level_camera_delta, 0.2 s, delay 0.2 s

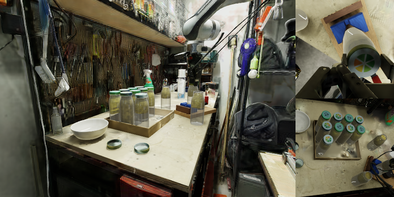R 262 84 848, -1 100 1, -13 -1 99, 57. Camera 262, 0 19 98, 100 1 0

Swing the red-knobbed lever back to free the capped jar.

R504466502499489499507
